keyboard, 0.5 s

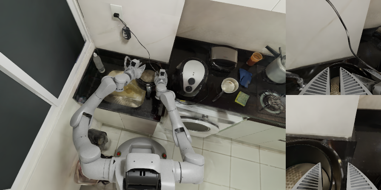R 167 1209 724, 10 59 80, 99 0 -12, 55. L 11 1044 691, 40 55 73, 87 0 -49, 20. Camera 1289, 1 92 40, 100 -1 0

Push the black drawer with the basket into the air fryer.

R> d1 f12 w4 L> z2
